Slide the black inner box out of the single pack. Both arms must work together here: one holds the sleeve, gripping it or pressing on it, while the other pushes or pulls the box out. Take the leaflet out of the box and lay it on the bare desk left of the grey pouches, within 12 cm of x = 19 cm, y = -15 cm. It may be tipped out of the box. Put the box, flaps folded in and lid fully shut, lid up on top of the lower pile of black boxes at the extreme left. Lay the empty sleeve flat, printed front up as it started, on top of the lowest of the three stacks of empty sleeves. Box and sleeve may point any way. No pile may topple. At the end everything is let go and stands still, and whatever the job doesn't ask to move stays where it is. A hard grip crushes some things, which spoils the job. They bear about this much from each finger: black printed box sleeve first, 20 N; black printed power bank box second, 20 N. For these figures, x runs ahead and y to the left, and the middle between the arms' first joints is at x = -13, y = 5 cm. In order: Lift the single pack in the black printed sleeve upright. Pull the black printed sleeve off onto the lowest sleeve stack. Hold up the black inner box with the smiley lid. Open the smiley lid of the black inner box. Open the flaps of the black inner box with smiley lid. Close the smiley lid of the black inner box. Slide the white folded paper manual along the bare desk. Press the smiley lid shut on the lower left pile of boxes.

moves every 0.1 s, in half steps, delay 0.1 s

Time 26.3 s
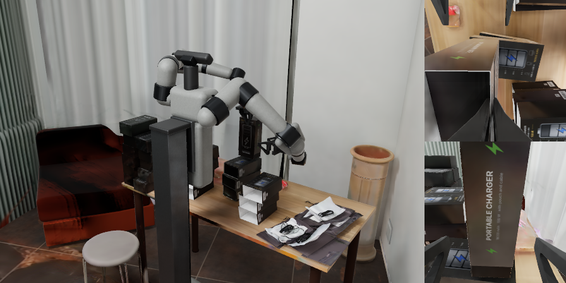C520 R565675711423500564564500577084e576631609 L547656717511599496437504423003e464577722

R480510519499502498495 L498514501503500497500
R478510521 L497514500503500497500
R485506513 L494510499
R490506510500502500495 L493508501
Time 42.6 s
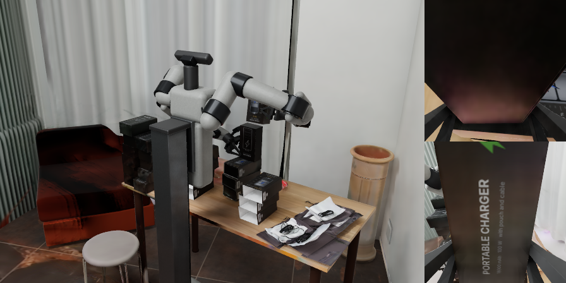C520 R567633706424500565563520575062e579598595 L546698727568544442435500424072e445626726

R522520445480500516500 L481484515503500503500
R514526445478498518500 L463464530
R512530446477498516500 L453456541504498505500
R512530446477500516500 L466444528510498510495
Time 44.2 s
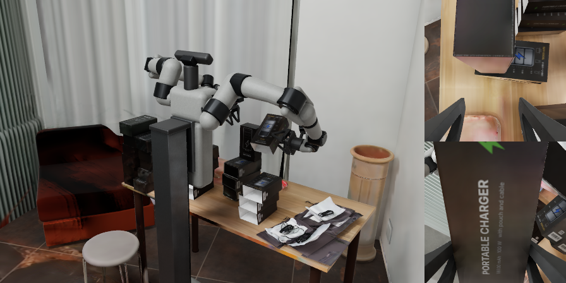C520 R573656666422501563536583543062e573591584 L533658735544584470437505422052e433582722

R496546444475498520500 L508460481518500522495
R495542453480498516500 L510470474514504517495
R490546454480498519500 L521470475517504514495
R492550452477498522500 L521482475521500522495
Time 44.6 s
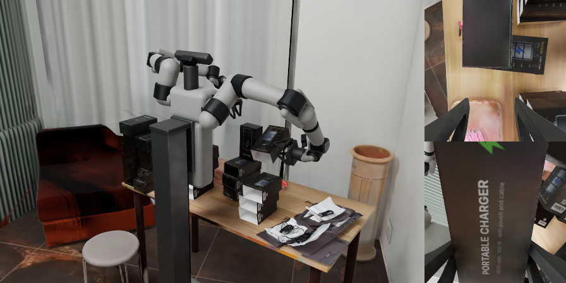C520 R573664657422502563526592530062e573593583 L535650733534592480438507422044e437576720

R491546458480500516500 L524486470515504519495
R488548463481500518500 L536492462516506516495
R489550468480498519500 L533504468518500519495
R487552469481498518500 L535506466517502517495
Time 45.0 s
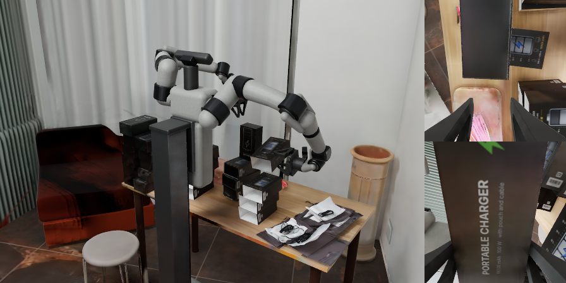C520 R572673649422502563515598515062e574597585 L539649728521597491437507422035e447573720

R489530483490498510500 L525502480510504510495
R490526490494498508500 L518502488509502508495
R491528492492498509500e503530497 L514506491510498510495
R491528492492500509500e502530496 L517506486509500508495
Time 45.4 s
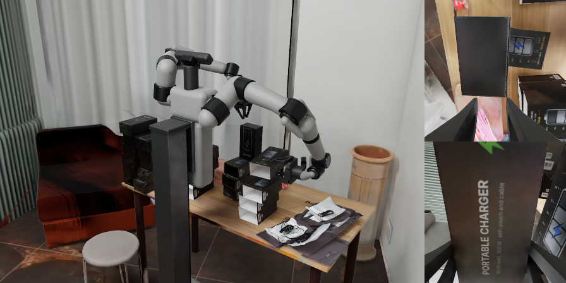C520 R571680646421502562508599507062e576602586 L544649724513599498437507423027e457572720

R484526487492500509500 L517504483508502506495
R486524486492498509500 L511502494507500505495
R491518492495498507500 L509502495507500505495
R492514496 L506502495505500503495
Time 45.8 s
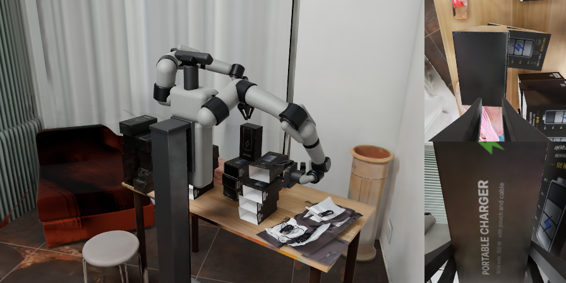C520 R570684645421501562504600503062e576606586 L547650721509600502436508424019e463572719

R493512495498500504500 L506502495505500503495
R495512494497500505500 L506502495504500505495
R495514494495500504500 L507502496505500503500
R496510495 L506502498
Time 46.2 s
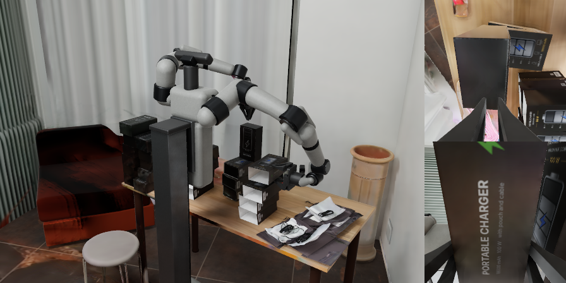C520 R569686644421501562502600501062e576608587 L548650720507600505436508424011e466572718

R495506497
R496504495
R497504497 L498502504
R497504497 L498502504
R497504497
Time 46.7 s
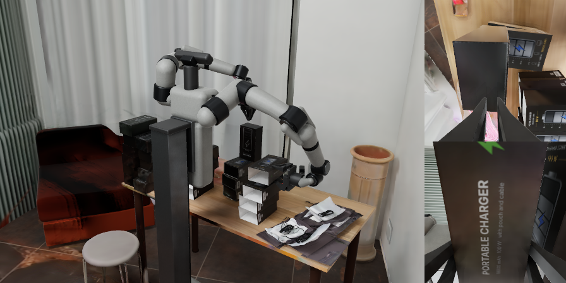C520 R569687644421501562501600501062e576608587 L549650720506600506436508424010e468572718

R497502497
hold
hold
R505520496 L504518499
R509538492 L509538498501502502500
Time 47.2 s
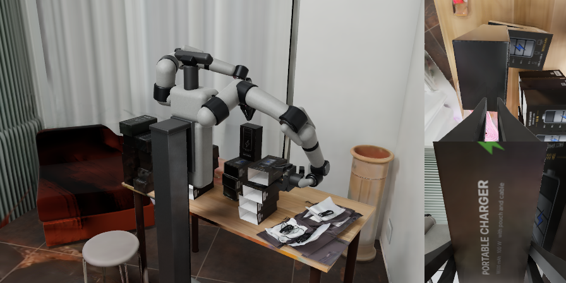C520 R569688644421501562501600500062e576609587 L549651720507600507436509424010e468572718

R503534495 L505540496
R496524501 L499536493
R501508504503500500514 L503520497
R503500503503502500507 L502516499
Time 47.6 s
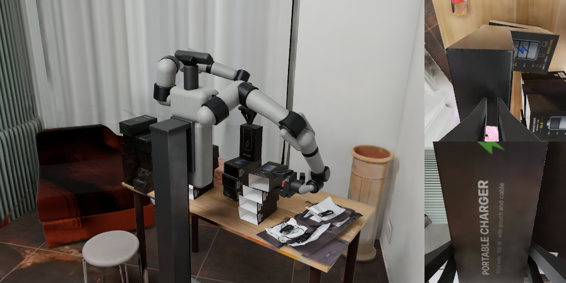C520 R570694642421501562500600498064e576614588 L550656720506600507435509424010e470575719

R501498502503500500514 L500510500
R501498502503500500510 L499506498
R503498503503500500507 L500504497
L500504497
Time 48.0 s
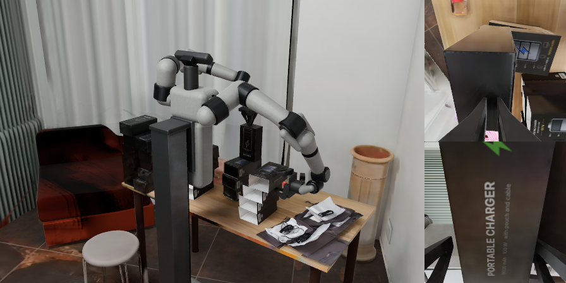C520 R570694643421501562500600499078e576615589 L550658720506600507435509424010e470576719

L500504497
L500504497
R522500495502508499500 L500502497499500498508
R545502492500514500500 L502500499499500498508
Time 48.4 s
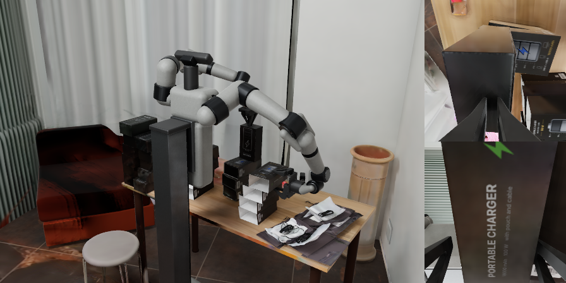C520 R571694643422500562500600500079e576615589 L550658720506600507435509424012e471576720

R554502490500518500500 L502500499497500500512
R551502492500518500500 L500500497498500501509
R519472492498510504500 L500500497500500500512
R491446489495502507500 L500498500500500500508
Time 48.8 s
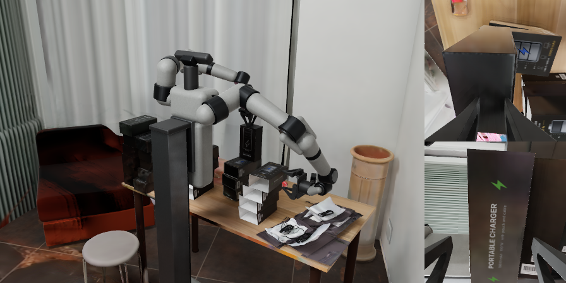C520 R581694643429501570503600502079e576618587 L550658720506600507436510424024e471577720

R492458496
R499480511 L496500495500500500513
R482496520 L492500491502500499513
R472496523 L489502486502500499520
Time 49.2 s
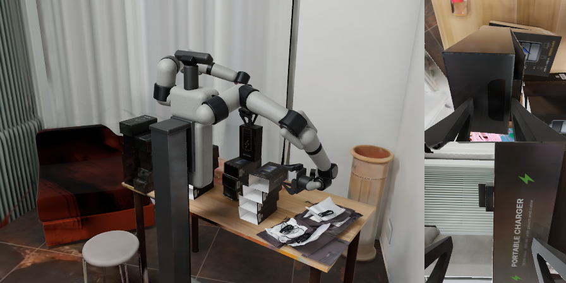C520 R580687642429500571500600501079e576612584 L550658720506600507435510424037e471577720

R471498521 L486504486502500499514
R477496522 L485506489503498497521
R477496522 L487504487503498497515
R506486498500500497500e498492488 L489504486502498496520
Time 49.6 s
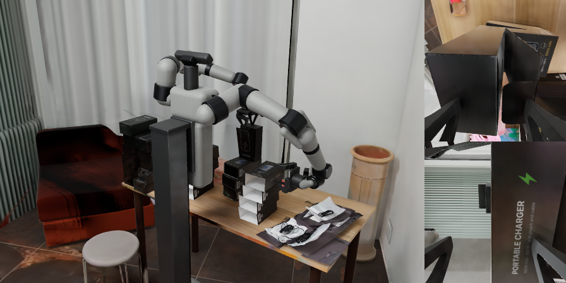C520 R573688647429499571499600500079e576611584 L547659717508599510435512425066e469577721

R538478474502498496500e500488487 L490502488502500496513
R533472478506490485500 L490504490503500497515
R509474495509484477500 L492502494503498497509
R500466516517478470500 L498494501497498503500
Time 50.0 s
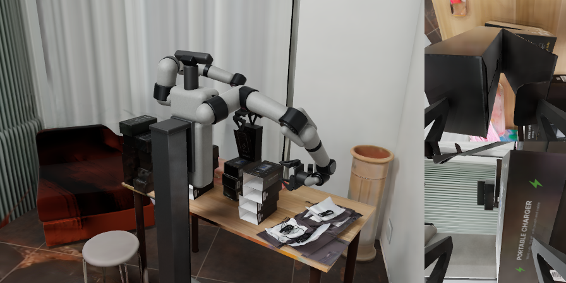C520 R577684644427502568506600504079e576608583 L546660715510599512435516425087e468578721

R502462519517478470500 L509482511491500508500
R507464515516478469500 L514478517488500510495
R507466515516478469500 L518472519491500508495
R506468516517478470505 L511484507494502505500
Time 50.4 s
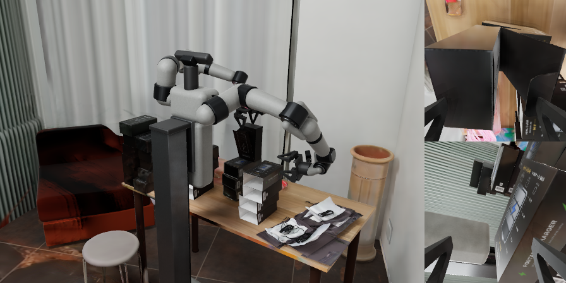C520 R577678647419508557522596517079e576603582 L547658717506600506436509424088e468576720

R506468516517478470505 L505492503
R506468516517478470500
R506468516517476470500
R506468516518476472500
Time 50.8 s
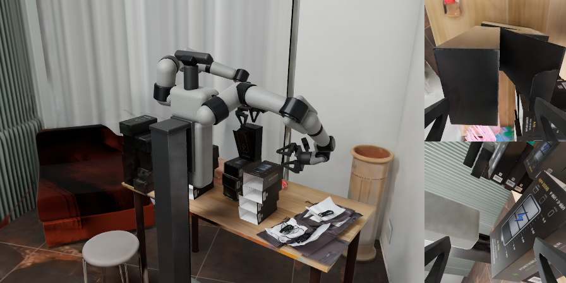C520 R577672651412520544537586535083e575598582 L548656718504600503436505424085e469575719

R504468517518476472500
R501468517517474473500
R501468517517474473500
R503470516517476476505
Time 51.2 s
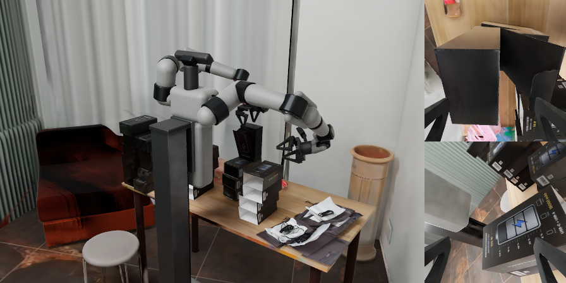C520 R578666654411533531545572553083e575595582 L548655718504600503435505424085e469575719

R500474513515480480505
R500478510510484484500
R499486506505492491500
R501488504506492492500
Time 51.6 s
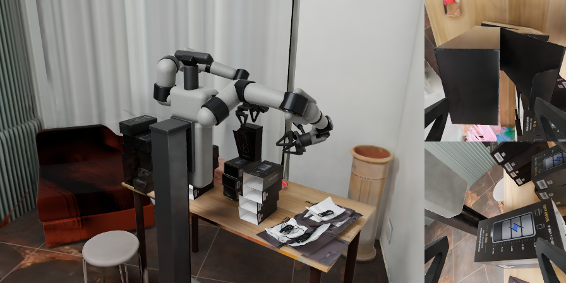C520 R578662656412541523546561564087e575593583 L548655718504600504435505424085e469575719

R501490504505492491500
R501486507507490489500
R501484507507490489500
R501486507505490491500
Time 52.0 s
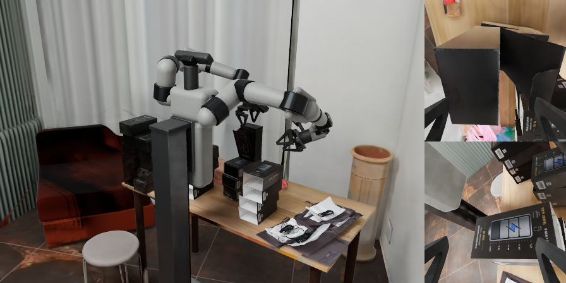C520 R578661657413545520545556569087e575592583 L548656718504600504435505424085e469575719

R499486506506492492500
R499490506503494495500
R500494503
R500496500
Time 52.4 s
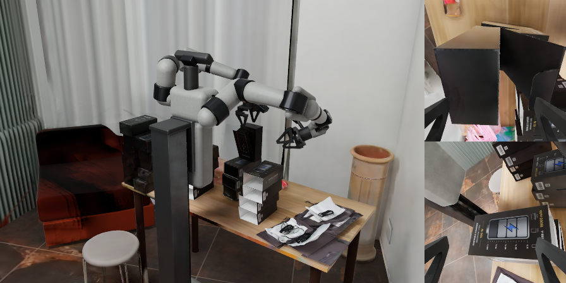C520 R579659658414549517544552573087e575592583 L548656718504600504435505424085e469575719

R498496501
R498496501
R498496501
hold
hold
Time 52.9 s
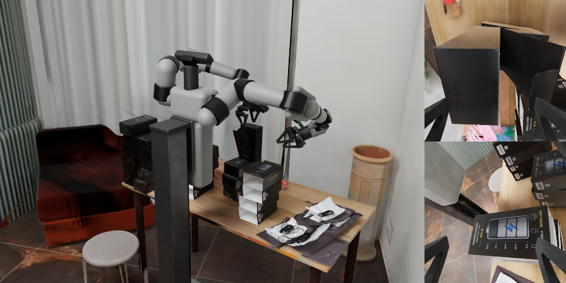C520 R579659658415549517544552573087e575591583 L548656718504600504435505424085e469575719

hold
hold
L516500513497500503494
L528502521495500504494
L529500523497498505493
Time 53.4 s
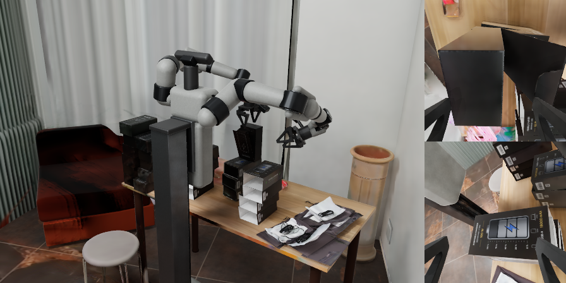C520 R578659658415549517544552573087e575591583 L550656720503600502435503424080e471575719

L519510508497500503492
L513518503498502501494
L507520502
L501516502
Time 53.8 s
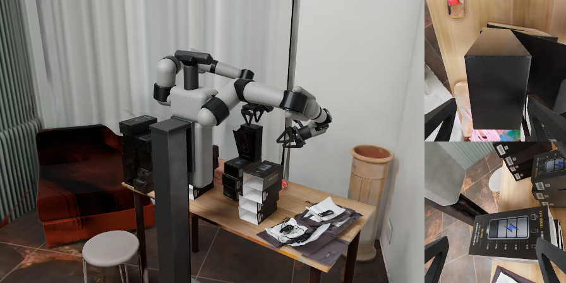C520 R578659658415549517544552573087e575591583 L553656723501600501435502424070e474575718

L499516498
L499516498
L499520498
L502520499
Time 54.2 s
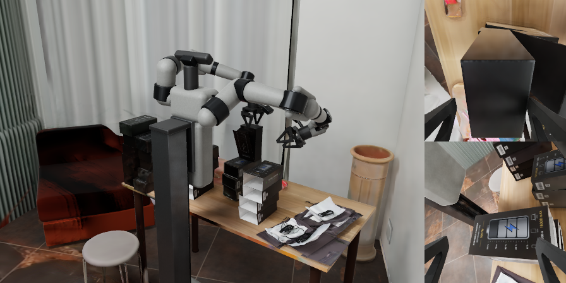C520 R578659658415549517544552573087e575591583 L553659723500600500435500424070e475577718

L503514500
L501508502502500499494
L501504502502500499494
L501504502502500499488
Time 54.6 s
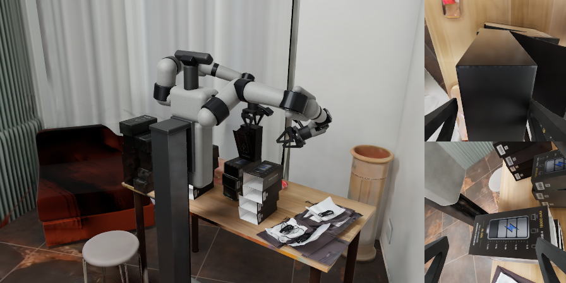C520 R578659658415549517544552573087e575591583 L553661722500600500435500424066e476578719

L501504502502500499491
L501504502500500500495
hold
hold
